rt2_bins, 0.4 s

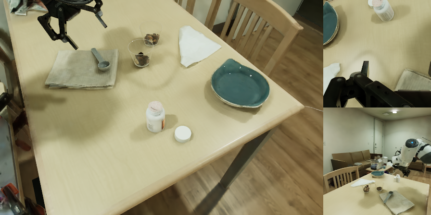R 436 79 189, 34 -54 -77, -91 4 -42, 88. Camera 351 -418 506, 32 53 -78, 87 -50 1

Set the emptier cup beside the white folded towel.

0 147 157 108 98 143 174 0
